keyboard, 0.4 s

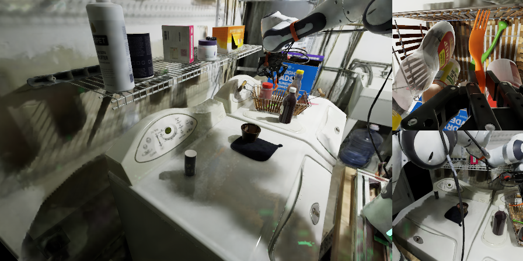R 458 316 1061, 36 93 11, -86 28 43, 15. Camera 505, 2 53 85, 100 -3 0

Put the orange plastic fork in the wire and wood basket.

> d26 f46 w23 k1 q6 l3 x15
